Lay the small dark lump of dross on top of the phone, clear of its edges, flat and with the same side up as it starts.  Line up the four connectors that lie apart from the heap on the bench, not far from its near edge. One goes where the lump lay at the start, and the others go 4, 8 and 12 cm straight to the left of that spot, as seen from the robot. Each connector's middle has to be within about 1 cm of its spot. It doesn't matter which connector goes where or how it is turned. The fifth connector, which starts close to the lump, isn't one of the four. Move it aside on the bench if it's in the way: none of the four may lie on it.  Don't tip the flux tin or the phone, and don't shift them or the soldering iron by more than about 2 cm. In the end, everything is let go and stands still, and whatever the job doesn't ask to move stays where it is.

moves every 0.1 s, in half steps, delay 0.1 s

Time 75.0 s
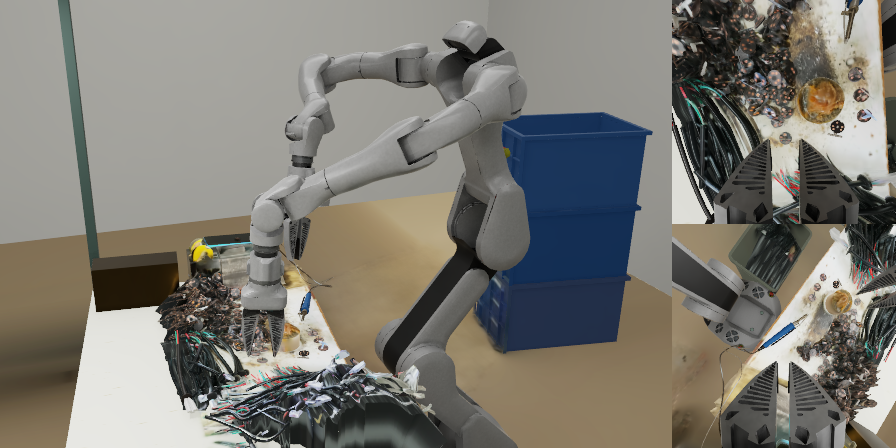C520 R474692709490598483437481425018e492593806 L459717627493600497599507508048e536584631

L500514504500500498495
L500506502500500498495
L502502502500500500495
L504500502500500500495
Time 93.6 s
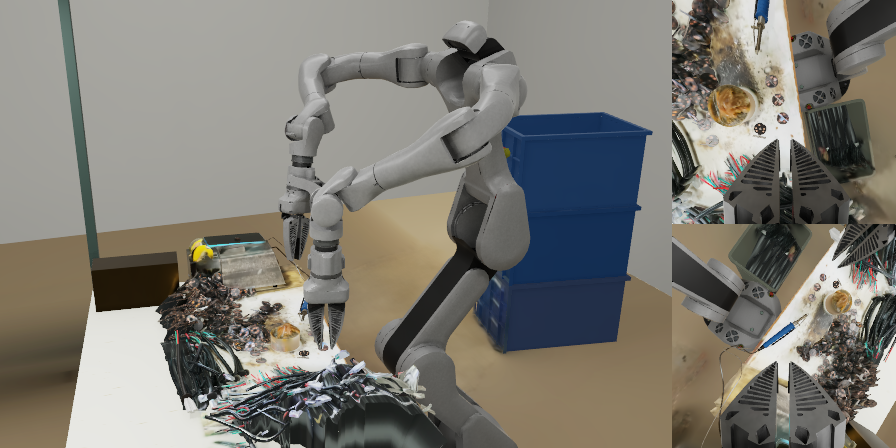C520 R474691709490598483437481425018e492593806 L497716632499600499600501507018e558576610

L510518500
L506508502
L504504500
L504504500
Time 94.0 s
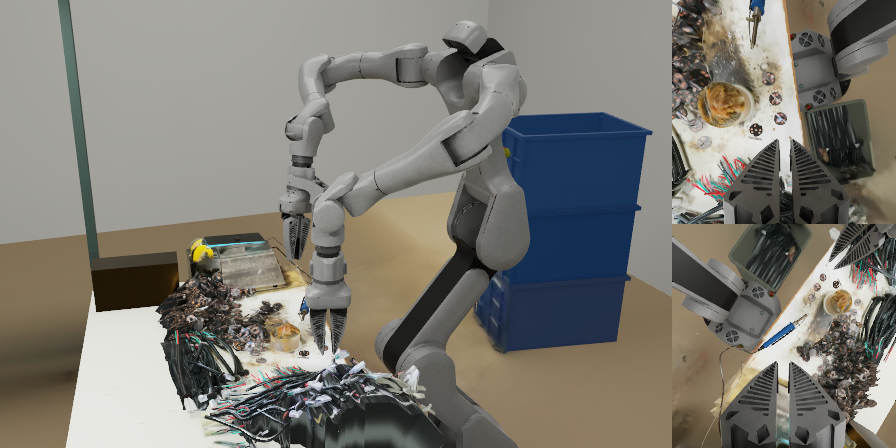C520 R474691709490598483437481425018e492593806 L498718632500600499600501508018e558577610

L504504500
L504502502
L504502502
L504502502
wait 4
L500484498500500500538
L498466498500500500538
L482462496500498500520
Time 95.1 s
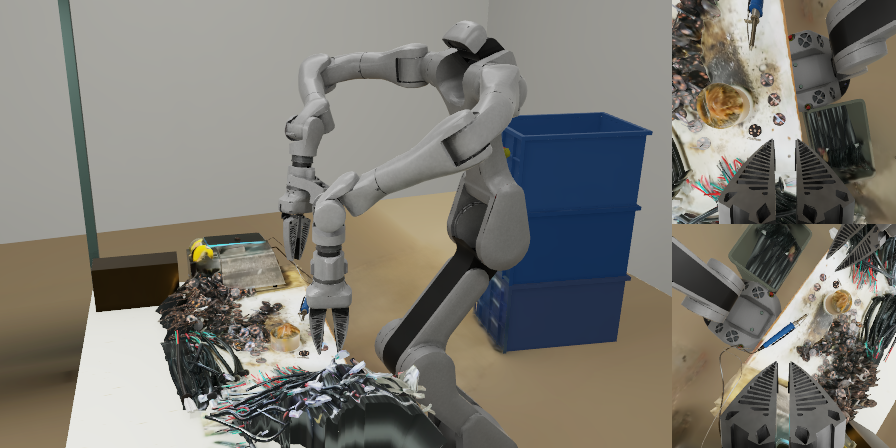C520 R474691709490598483437481425018e492593806 L498716633499600499600501507044e558577610

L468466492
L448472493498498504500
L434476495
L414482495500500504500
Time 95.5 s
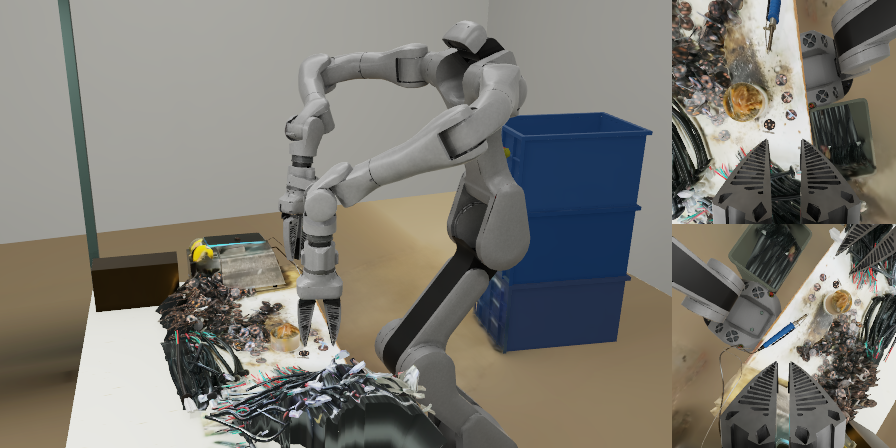C520 R474691709490598483437481425018e492593806 L490711631498600498600502508055e555574611

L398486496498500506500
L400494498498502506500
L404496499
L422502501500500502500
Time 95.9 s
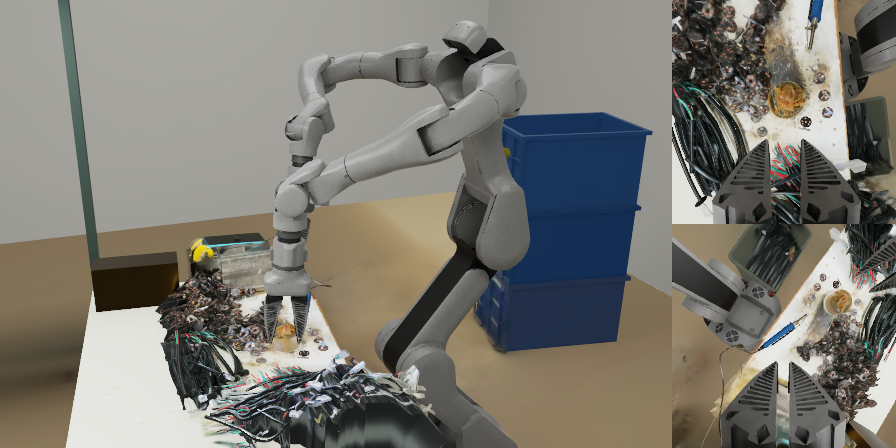C520 R474691709490598483437481425018e492593806 L468708627493600496599507508055e544576620

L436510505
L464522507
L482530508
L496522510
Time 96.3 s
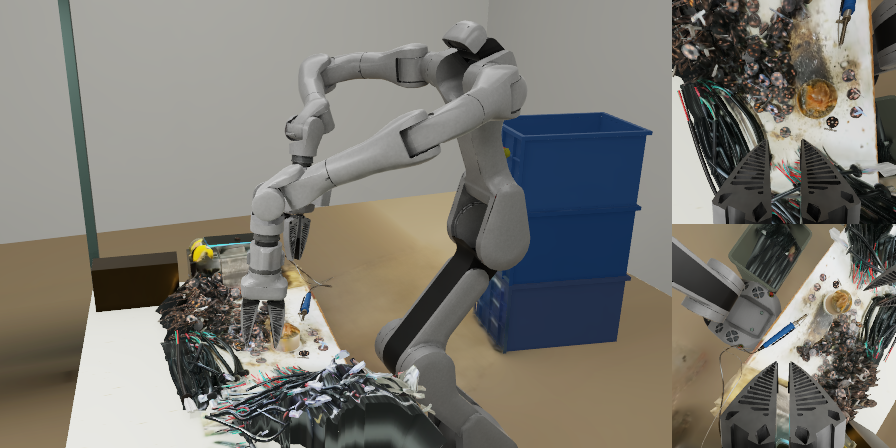C520 R474691709490598483437481425018e492593806 L459711627492600495599508508055e537580628

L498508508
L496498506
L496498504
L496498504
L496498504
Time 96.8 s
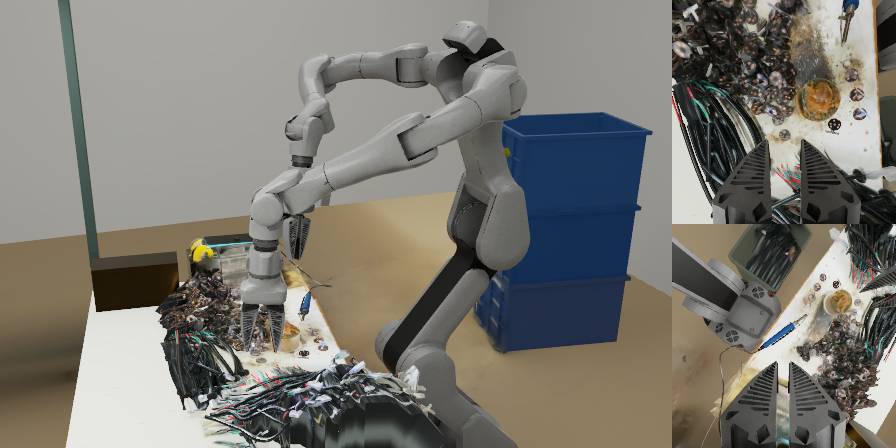C520 R474691709490598483437481425018e492593806 L459713627493600496599507508055e536582630

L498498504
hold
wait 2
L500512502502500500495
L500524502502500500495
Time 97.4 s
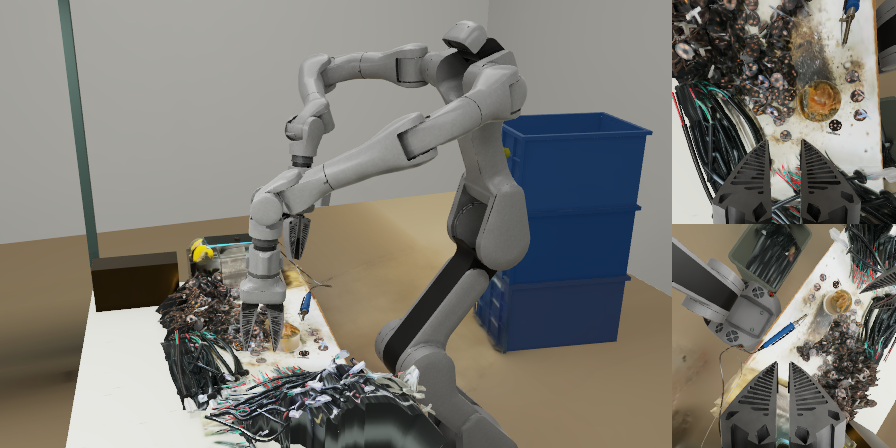C520 R474691709490598483437481425018e492593806 L459713628493600497599508508053e536582631

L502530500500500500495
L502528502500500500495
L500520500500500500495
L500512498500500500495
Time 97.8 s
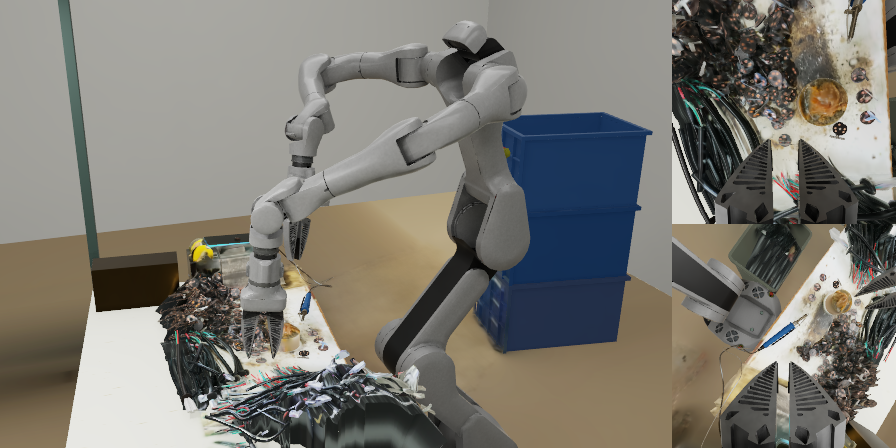C520 R474691709490598483437481425018e492593806 L459718628493600497599507508045e535585632

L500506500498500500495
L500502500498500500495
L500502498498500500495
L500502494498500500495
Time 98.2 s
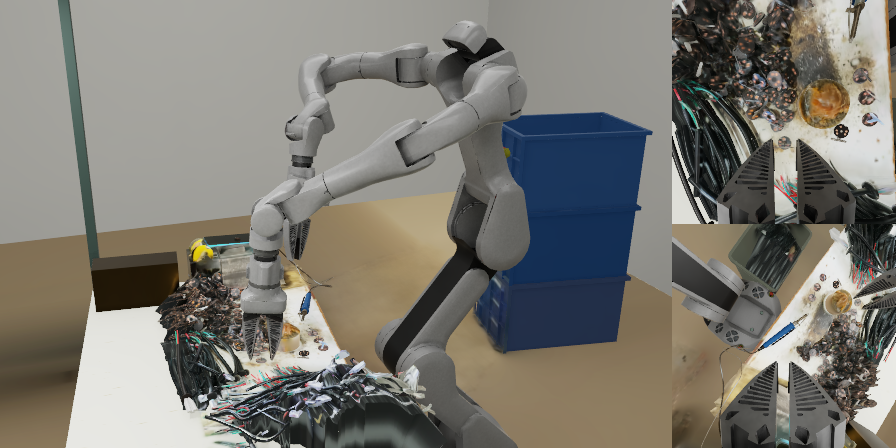C520 R474691709490598483437481425018e492593806 L459719629493600497599508508037e535586633

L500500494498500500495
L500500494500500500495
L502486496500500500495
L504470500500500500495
